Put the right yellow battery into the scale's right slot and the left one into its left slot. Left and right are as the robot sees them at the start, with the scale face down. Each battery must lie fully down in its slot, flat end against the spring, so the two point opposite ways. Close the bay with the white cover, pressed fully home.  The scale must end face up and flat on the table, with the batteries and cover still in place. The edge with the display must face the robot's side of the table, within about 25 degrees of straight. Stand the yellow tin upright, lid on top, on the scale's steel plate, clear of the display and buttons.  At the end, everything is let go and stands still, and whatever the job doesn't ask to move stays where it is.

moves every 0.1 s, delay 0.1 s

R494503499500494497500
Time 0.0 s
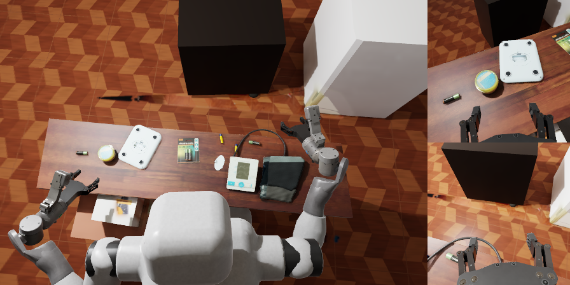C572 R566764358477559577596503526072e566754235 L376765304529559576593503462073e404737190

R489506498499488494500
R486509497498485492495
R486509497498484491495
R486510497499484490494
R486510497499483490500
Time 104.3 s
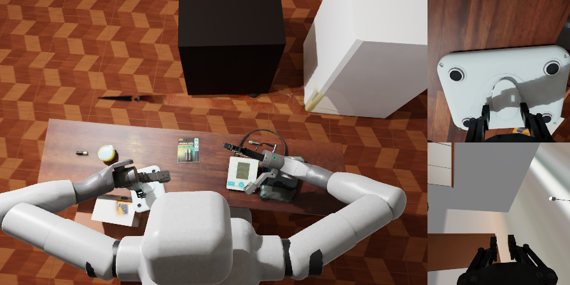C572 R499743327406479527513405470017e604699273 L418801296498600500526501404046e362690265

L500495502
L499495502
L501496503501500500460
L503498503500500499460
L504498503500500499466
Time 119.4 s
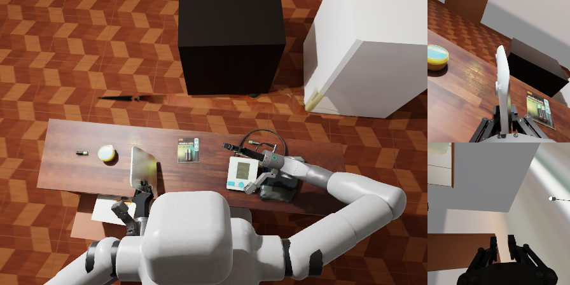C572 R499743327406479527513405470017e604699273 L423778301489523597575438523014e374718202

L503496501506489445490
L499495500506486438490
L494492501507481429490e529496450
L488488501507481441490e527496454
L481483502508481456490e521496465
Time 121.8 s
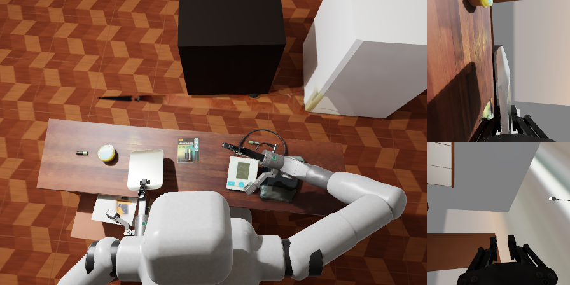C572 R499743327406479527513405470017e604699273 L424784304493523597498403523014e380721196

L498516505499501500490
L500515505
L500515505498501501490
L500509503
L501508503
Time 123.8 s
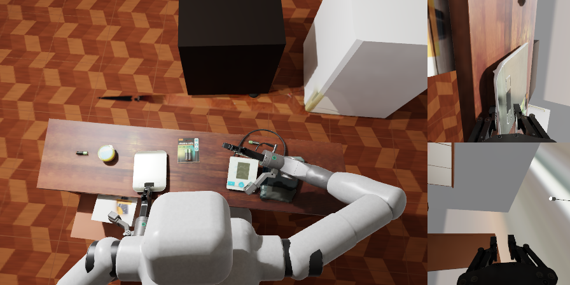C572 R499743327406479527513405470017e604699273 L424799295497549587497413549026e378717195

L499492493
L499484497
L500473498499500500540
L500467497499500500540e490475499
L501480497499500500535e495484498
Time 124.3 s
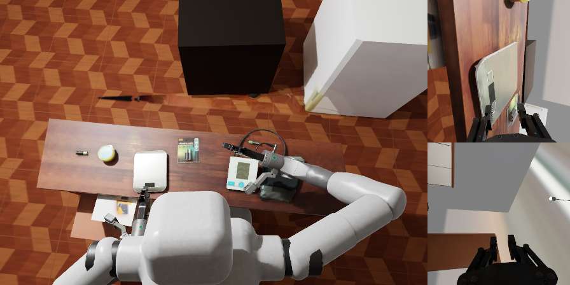C572 R499743327406479527513405470017e604699273 L424788294497548587497413548057e376711195

L500496497498500500516
L499503497498500500506
L499502498
L499503498
L500502498
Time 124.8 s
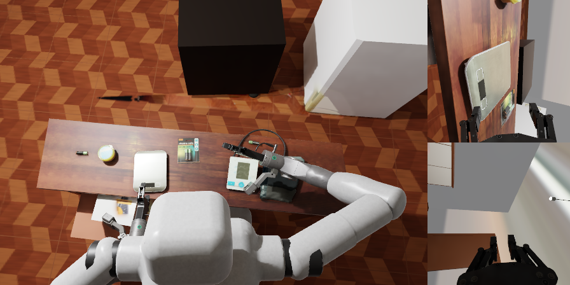C572 R499743327406479527513405470017e604699273 L424786294497550587497413549072e374707194

L500502498
L500502498
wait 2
L498500500500501501500e500500500
L495498503502502504500e498498502
L490495509506505507500e496495504
L485493513508509511500e494492506
L482491515510512514500e491488507
L481489516511515516500e490486510
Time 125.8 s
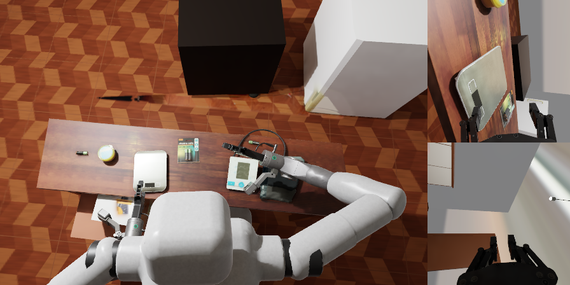C572 R499743327406479527513405470017e604699273 L419783298501540591516410540072e372704197

L482488517512518518500e489484512
L484488517513522521500e488483514
L487490516512524522500e488482517
L489492514511527523500e487482520
L492495512510529523500e488482522
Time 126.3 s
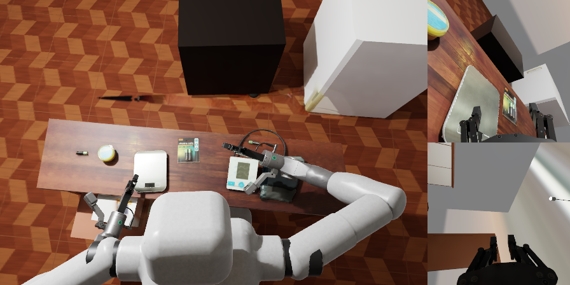C572 R499743327406479527513405470017e604699273 L413777305528526593558419506072e366697204

L492500510509531524500e488484524
L492504509507532524500e489486527
L489509509506531525500e490487529
L487512509504531525500e491490530
L482514511503530524500e492490533
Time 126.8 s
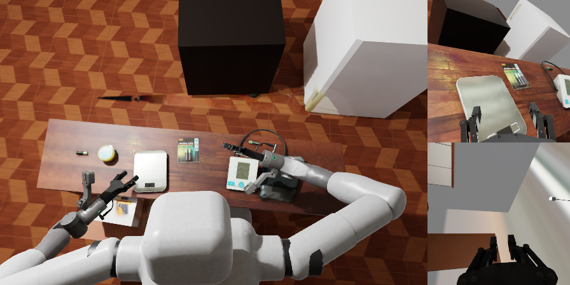C572 R499743327406479527513405470017e604699273 L411780308560536571576448462072e360690215

L477513515502527524500e492490538
L474514518501525524500e494490540
L472512522501522522500e495491540
L470511525500519521500e497494539
L470509527500516520500e499496535
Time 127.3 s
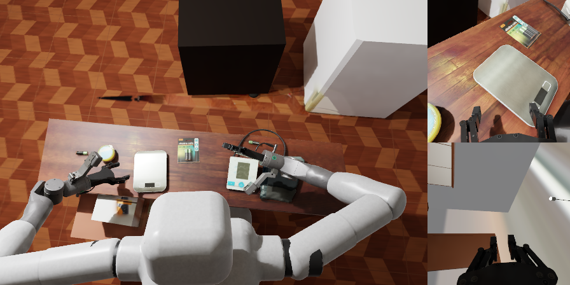C572 R499743327406479527513405470017e604699273 L397789315565566538564480426072e357690231

L471506529500513519500e500500531
L473504529500510517500e501504526
L475502529500507514500e502508521
L477502527500505512500e502511517
L479501524500503511500e502515511
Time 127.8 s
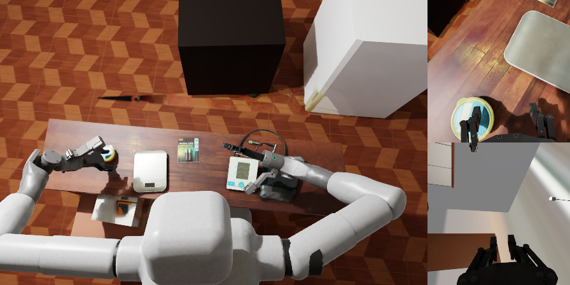C572 R499743327406479527513405470017e604699273 L384791328549583526553495415072e357689245

L483500520500502509500e502518506
L487499516500501507500e501520501
L490499511500501505500e501522497
L494499507e500522493
L497499503e499522490
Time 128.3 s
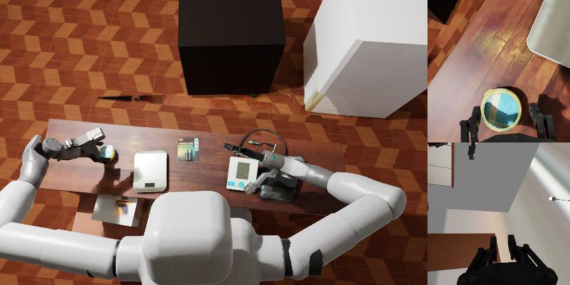C572 R499743327406479527513405470017e604699273 L378792335540588524551500414072e358689251

L499499501e499522488
Le499522488
Le499522488
Le499522488
L499503501
L498507501
L499509500
L499509499
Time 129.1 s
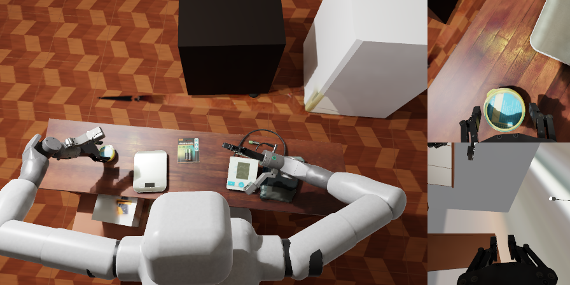C572 R499743327406479527513405470017e604699273 L377793335540588524551500414072e359689253

L499508499
L499507500e503494510
L499506500e503492510
L498504500
L498501501500500501478
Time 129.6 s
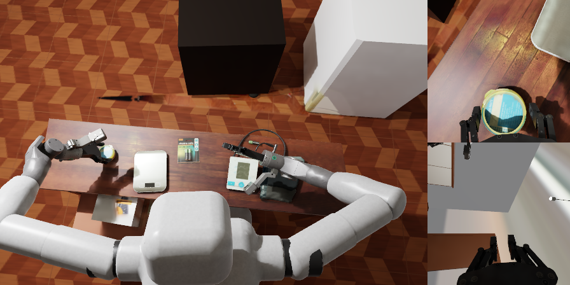C572 R499743327406479527513405470017e604699273 L377796335540588524551500414072e359688256

L499500501500500500478
L500500501500500500484
L500500500500500500484
L500500499500500500484
L500495500
L500490500
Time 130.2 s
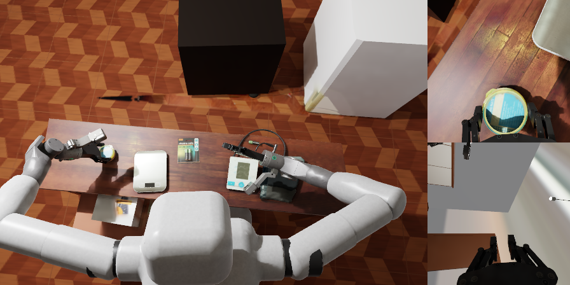C572 R499743327406479527513405470017e604699273 L377796335540589524551500414067e359687256

L500473501
L501458502e495491479
L502468506e497492487
L502488504
hold
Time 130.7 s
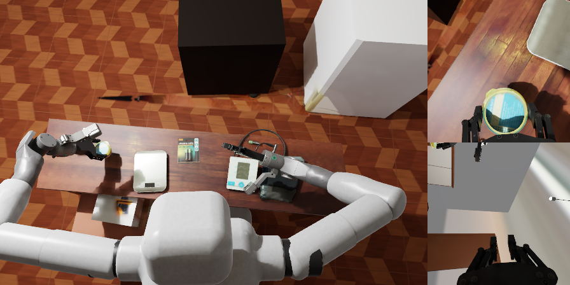C572 R499743327406479527513405470017e604699273 L377785335540588524551500414067e358685251

hold
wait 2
L506501500e500501499
L523505499500499499490e500502499
L545509496500499498490e500504499
L563510489500499497490e500506499
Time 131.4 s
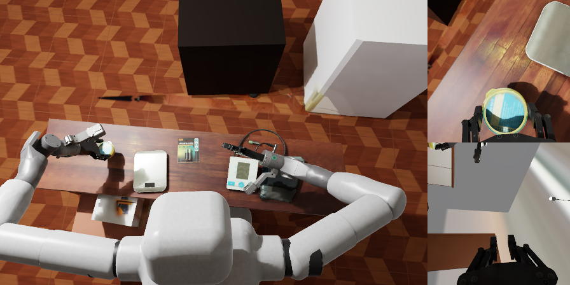C572 R499743327406479527513405470017e604699273 L385787336540588525553500415067e358686250

L572509481e499507498
L573506473e499508498
L568502468499502500490e500508498
L557499467499503501490e500507498
L544497471499503500490e500505498
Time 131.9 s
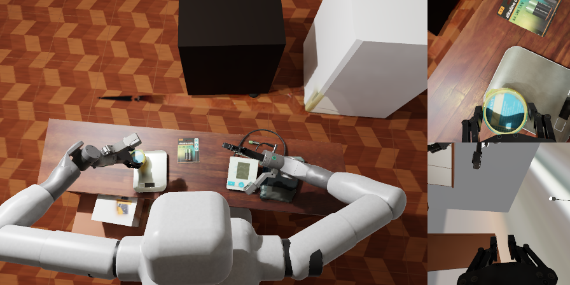C572 R499743327406479527513405470017e604699273 L418789325540588525553501415067e358688249

L527497481e500504499
L511498492e500503499
L503499498
hold
hold
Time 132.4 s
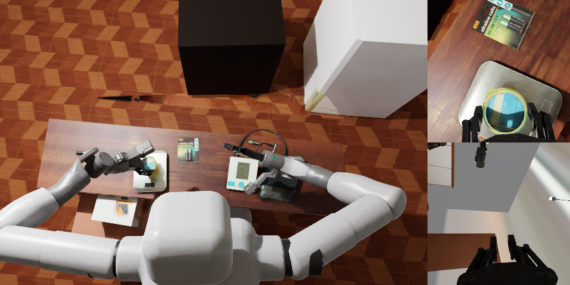C572 R499743327406479527513405470017e604699273 L425788321540588524552500414067e358689249

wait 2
L499504498
L499508495
L499509495
L499508498
L499506500
L499504500e502493508
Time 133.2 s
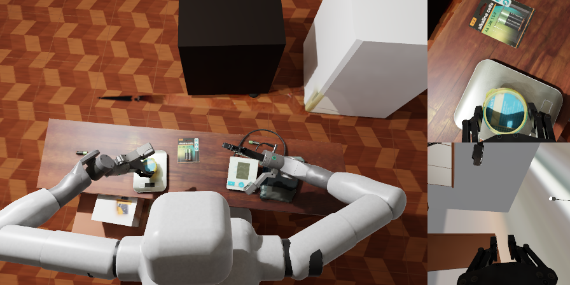C572 R499743327406479527513405470017e604699273 L425791320541588524552500414067e358689250

L500503500e502492508
L498502502
L499501502501500501514
L499501501500500501507
L499500500500500501505
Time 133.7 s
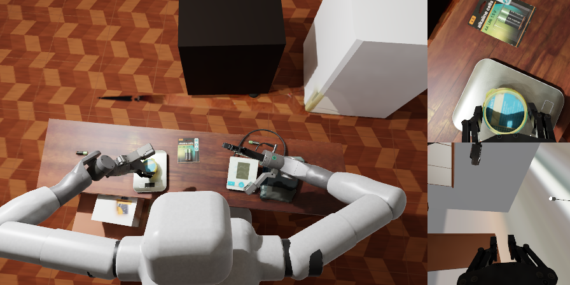C572 R499743327406479527513405470017e604699273 L425792320540588524552500414069e358687252

hold
hold
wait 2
L500493500
L500486500
L501467501
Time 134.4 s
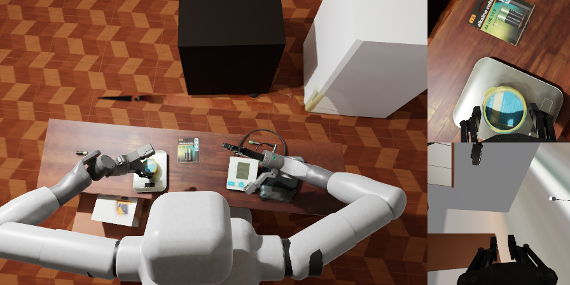C572 R499743327406479527513405470017e604699273 L424790319539589524552500414072e358687250

L501451502e495499474
L502465505
L502487505
hold
hold
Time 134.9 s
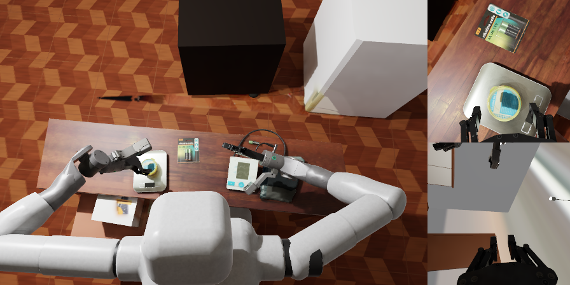C572 R499743327406479527513405470017e604699273 L425778320540589524552500414072e357687243

hold
hold
hold
hold
hold
